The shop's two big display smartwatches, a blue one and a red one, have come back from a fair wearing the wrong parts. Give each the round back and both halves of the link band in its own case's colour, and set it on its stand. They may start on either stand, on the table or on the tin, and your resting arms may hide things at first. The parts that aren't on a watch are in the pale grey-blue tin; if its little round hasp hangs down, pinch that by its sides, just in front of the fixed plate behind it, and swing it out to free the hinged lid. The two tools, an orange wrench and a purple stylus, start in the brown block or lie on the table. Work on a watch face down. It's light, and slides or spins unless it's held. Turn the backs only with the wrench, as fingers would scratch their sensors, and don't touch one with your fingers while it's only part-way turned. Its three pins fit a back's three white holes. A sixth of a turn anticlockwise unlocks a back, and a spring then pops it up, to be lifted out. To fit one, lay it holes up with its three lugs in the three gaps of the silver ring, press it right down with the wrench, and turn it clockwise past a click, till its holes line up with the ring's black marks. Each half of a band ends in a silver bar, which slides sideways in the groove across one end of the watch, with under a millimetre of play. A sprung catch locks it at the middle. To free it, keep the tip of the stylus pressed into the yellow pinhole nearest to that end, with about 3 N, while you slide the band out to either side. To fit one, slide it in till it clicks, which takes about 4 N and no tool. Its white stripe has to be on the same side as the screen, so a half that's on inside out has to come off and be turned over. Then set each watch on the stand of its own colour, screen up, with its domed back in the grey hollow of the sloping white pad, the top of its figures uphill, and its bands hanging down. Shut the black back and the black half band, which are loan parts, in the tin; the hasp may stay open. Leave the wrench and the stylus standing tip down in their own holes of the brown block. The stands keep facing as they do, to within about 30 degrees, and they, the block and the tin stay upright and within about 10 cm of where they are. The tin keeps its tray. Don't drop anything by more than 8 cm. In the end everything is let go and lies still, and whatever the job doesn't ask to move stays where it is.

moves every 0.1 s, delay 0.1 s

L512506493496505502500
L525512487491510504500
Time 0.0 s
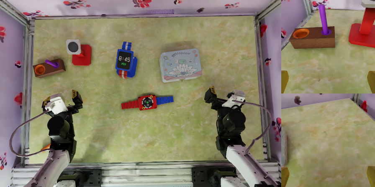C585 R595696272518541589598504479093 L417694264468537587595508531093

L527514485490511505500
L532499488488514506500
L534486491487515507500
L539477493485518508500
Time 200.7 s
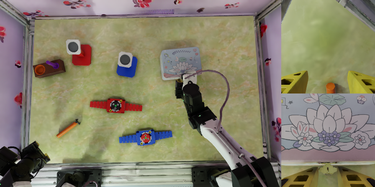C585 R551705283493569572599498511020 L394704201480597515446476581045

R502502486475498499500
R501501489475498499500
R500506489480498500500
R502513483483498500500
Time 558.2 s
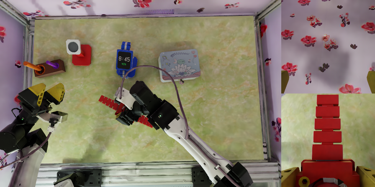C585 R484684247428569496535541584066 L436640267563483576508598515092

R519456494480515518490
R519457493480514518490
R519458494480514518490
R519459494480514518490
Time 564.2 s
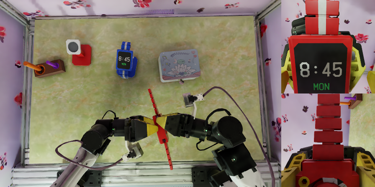C585 R516640240404517522519598503066 L519641234598483505517598503092

L501494498
L499494498
L498494499
L498493499
L498494499
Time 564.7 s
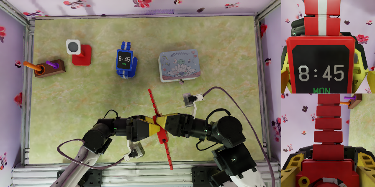C585 R516640240404518521519598503066 L520641234598482504518598503092

L499495499
L499497499
hold
hold
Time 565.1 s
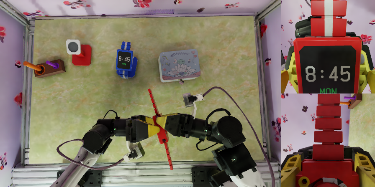C585 R516640240404518521519598503066 L520639234598480503520598505092

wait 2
L500502500
L500502500
L500502500
L500502500
L500502500
hold
L500504499499501501500
L500505499
L500505499
L500505499
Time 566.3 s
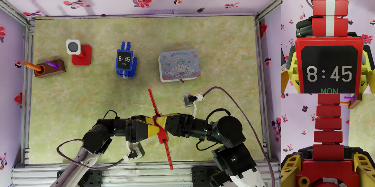C585 R516640240404518521519598503066 L520639234598480504520598505092

L500504499499501501460
L499503498499501501460
L499503498499501501479
L499503498499500501487
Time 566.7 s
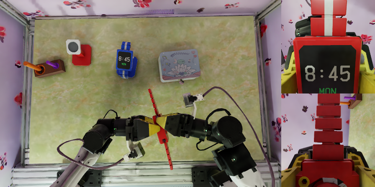C585 R516640240404518521519598503066 L520639234598480504520598505066

L499503498499500501487
L499503498499500501487
L499502499
L499502499
L500502499
L500502499
L500502499
hold
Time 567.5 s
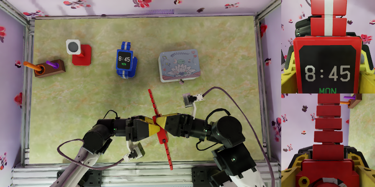C585 R516640240404518521519598503066 L520640234598480504520598505066

hold
hold
hold
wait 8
R500499501500500500528
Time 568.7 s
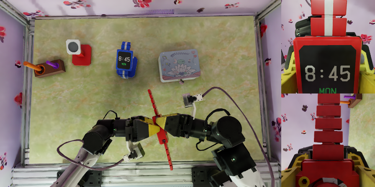C585 R516640240404518521519598503066 L520640234598480504520598505066

R500499501500500500528
R500499501500500500519
R500498501 L499489500504500496490
R500498501 L499489500504500496490
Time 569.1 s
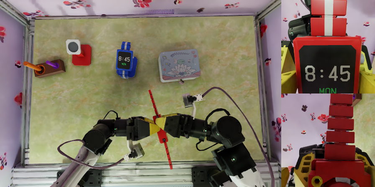C585 R516640240404518521519598502093 L520643233599484504516599500066

R500498501 L499489500504500496490
R500498502 L499489500504500496490
R500498501 L499490500504500497490
L499491501504500497490
L499493501503500498490
R508501499500502500500 L500494501
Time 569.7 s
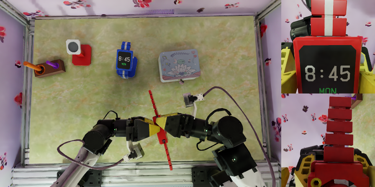C585 R516639240404518521519598503093 L520641233598482503518598502066

R515499499502505500500 L501496501
R515500498502504500500 L501497502
R515504495501504500500 L501497502
R514510495499504500500 L501502502
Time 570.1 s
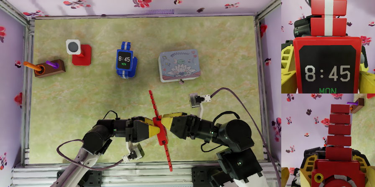C585 R520636241405515526517598507093 L520639233598480502520598505066

R514513495498504499500 L501504502
R509513496498502499500 L500504502
R507512497497502499500 L500503501
R507515497497502499500 L500502500
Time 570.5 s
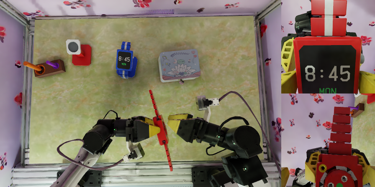C585 R524634240405513530517598509093 L520639233598480502520598505066

R509516496497502499500 L500502501
R510515495497502499500 L500502501
R509513495497502500500
R505514496497501499500
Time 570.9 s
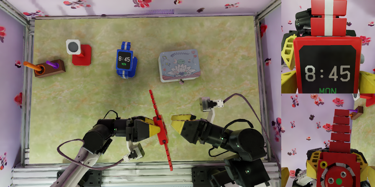C585 R527634240406512533516598510093 L520640233598481502519598504066

R502515496496500499500
R501516497496499499500
R501516498495500499500
R500516498495500499500
R500516497495499499500
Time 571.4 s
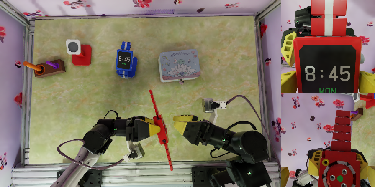C585 R528634240407512534516598510093 L520640233598481503519598503066

R500513498496499499500
R500507498
R499504498
R499503498
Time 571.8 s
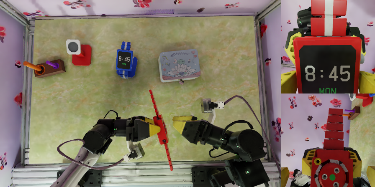C585 R528637239407514534517598507093 L520640233598481503519598503066

R499502498
R500501499
hold
hold
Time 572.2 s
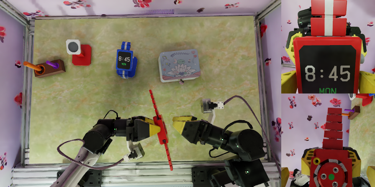C585 R528637239407514533517598507093 L520640233598481503519598503066

hold
hold
hold
hold
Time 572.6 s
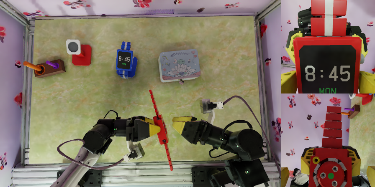C585 R528638239407514532517598506093 L520640233598481503519598503066

hold
R511500492 L485500502498497499490
R522501482 L470501504495495498490
R522501480 L468501503495495498490
R525500478 L471503509491492496490
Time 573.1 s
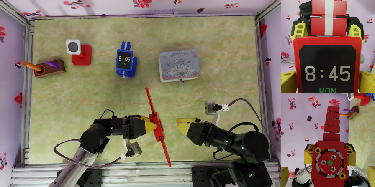C585 R532637237407514535517598506093 L516641236598482508518598500066

R528500479500497500500 L478505516488491494490
R522504485498497499500 L485505513489492495490
R511502493498496499500 L483507518487488494490
R501501501498495499500 L481512521483485493490
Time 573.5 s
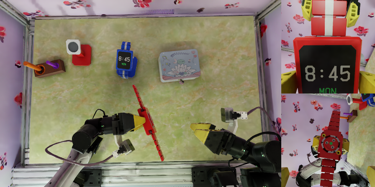C585 R542635234408513537517598507093 L509642239597480516521597492066

R499498504499496500500 L477516525480482492490
R500495505 L474515527479480492490
R499493501503498500500 L473512528479479491490
R499492501503498500500 L473512527479479491490
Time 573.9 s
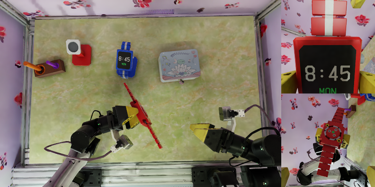C585 R542637234407514534516599504093 L504648246592481534528593478066

R499493502503499500500 L472512526479479491490
R499493502 L472513525478480491490
R499494502 L471515525477480492490
R500495502 L471517524476479492490
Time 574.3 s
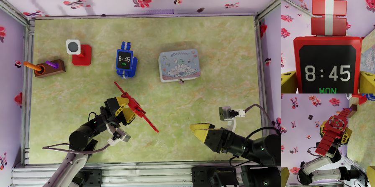C585 R542636234407514533516599505093 L497651253583483553539586466066

R500497501 L471519523476479492490
L471520523476480493490
L470521523476480493490
L470521522476480493490
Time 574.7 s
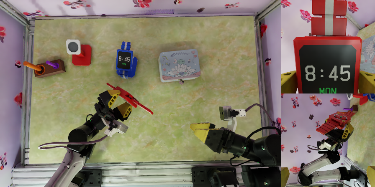C585 R542636234407513533516598506093 L490655260571492570551574457066

L471517521478480492490
L472513521479480492490
L472508522480479492490
L473502523481479492490
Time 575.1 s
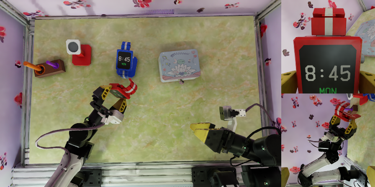C585 R542636234407513533516598506093 L482664265557509582563559450066

L473499522482480491490
L473500521482480491490
L473502520482480492490
L474503519482480492490
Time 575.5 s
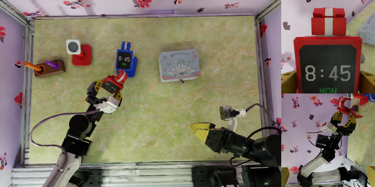C585 R542635234407513533516598507093 L475668271541524588575545452066

L474504520481481492490
L474507520481481492490
L475512520479481493490
L476518519478481493490
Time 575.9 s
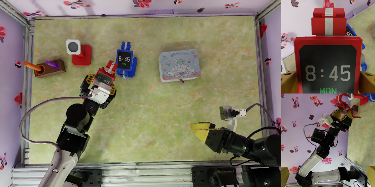C585 R542635234407513533516598507093 L468667277528537589586531460066

L477520518477481494490
L476519517477481494490
L476518517478481494490
L476517516478481494490
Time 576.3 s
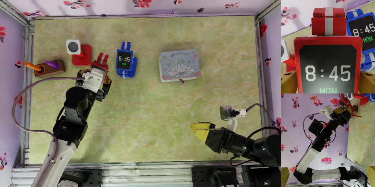C585 R542635234407513533516598507093 L462671283516555582594518470066

L477516516478481494490
L480514515479483495490
L483513512482486496490
L486512508485488497490
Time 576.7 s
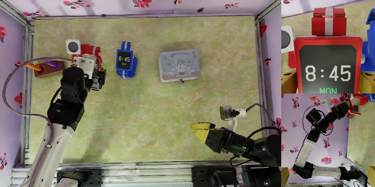C585 R542635234407513533516598507093 L455672290507569572599507484066

L489512506487490498490
L491511506489492499490
L492509506491493499490
L492509506492494499490
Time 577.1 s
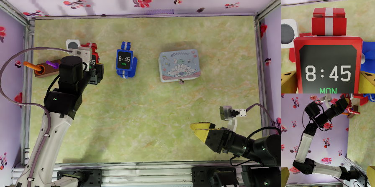C585 R542635234407513533516598507093 L453673293503576565600502492066

L491508507492494499490
L492508508492494500490
L494508506494495500490
L496509502495497500490
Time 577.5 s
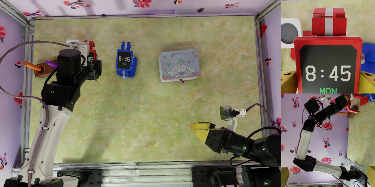C585 R542635234407513533516598507093 L451673295502579561600500497066

L496509500496498501490
L496508501497498501490
L497507503
L497506503
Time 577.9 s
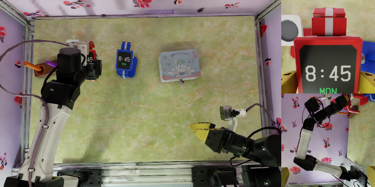C585 R542635234407513533516598507093 L451674294501581559600500498066

L497506503
L497503502
L498501501
hold
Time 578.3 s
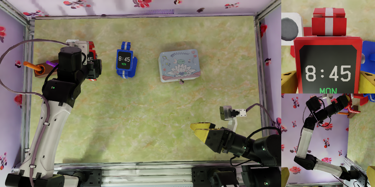C585 R542635234407513533516598507093 L450676295500582557600500499066

hold
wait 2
L494498508501500500490
L487497516502500500490
L480497523503501500490
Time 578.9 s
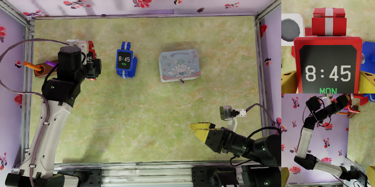C585 R542635234407513533516598507093 L449675296499582558600501500066

L477499523503502500490
L480500522503504500490
L484499523504505499490
L488498524504506499490
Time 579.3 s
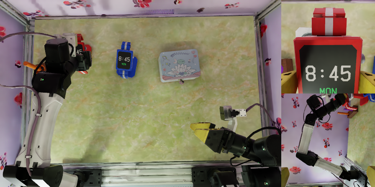C585 R542635234407513533516598507093 L439675303495580559600503505066

L489498525504507498490
L490499522504507498490
L492502518503506498490
L496506512501506498490
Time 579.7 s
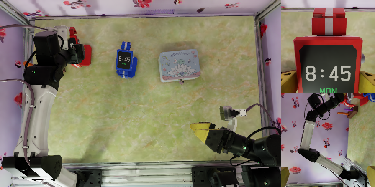C585 R542635234407513533516598507093 L432675309495579561600503505066

L500508510501506498490
L504510507500506498490
L505511505499505498490
L505511505499505498490
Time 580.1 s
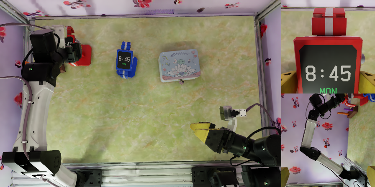C585 R542635234407513533516598507093 L429678311495580560600503505066

L505511505499505498490
L505507504500505498490
L505506503500505498490
L506505503500505498490
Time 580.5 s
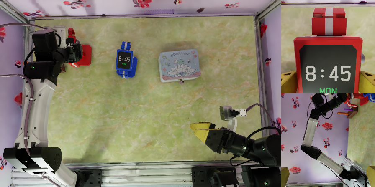C585 R542635234407513533516598507093 L428681311495581558600503505066

L507506503500505497490
L507508503500505497490
L507508503500505497490
L507509503499504498490
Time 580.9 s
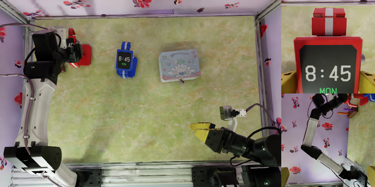C585 R542635234407513533516598507093 L428682311495581558600503504066

L507508503500504498490
L507507503500504498490
L507503502501504498490
L507502502501504498490
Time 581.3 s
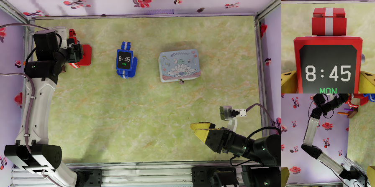C585 R542635234407513533516598507093 L428684311496582557600502504066

L507503502501504498490
L507502502501504498490
L507502502501504498490
L505502502501504498490
L504502502
L502503502
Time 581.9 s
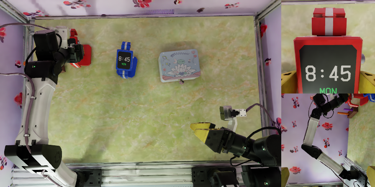C585 R542635234407513533516598507093 L430683312499582558600501501066

L500504500
L499504499
L499504499
L499502499
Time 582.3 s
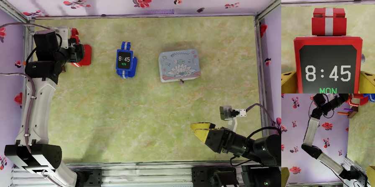C585 R542635234407513533516598507093 L430684312500581558600500500066

L499502499
L499501499
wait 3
L499501500499499500514
L499501500499499500505
hold
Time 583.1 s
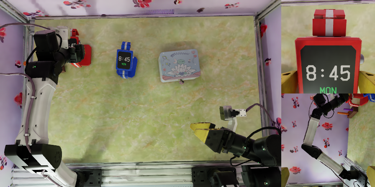C585 R542635234407513533516598507093 L430684312500581558600500500071

hold
hold
hold
hold
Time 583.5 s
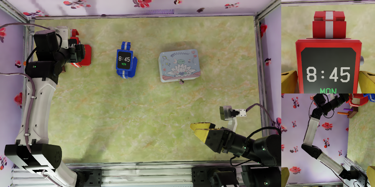C585 R542635234407513533516598507093 L430684312500581558600500500071

hold
L500499498
L500500498
L500501497
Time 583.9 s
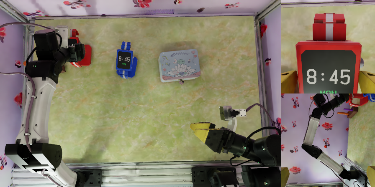C585 R542635234407513533516598507093 L430684313500581559600500500071

L500501497499500500522
L500502497499500500522
L500501497499500500512
L500502497
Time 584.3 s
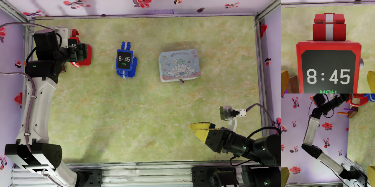C585 R542635234407513533516598507093 L430684313500581559600500500092

L500501498
L500501498
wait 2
L500494496501500500500
L500487493
L500480491503500500500
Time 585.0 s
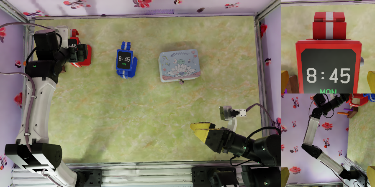C585 R542635234407513533516598507093 L430684312500582558600500500092

L500471489505500500500
L500464488506500501500
L500457489508500501500
L500463492507500500500
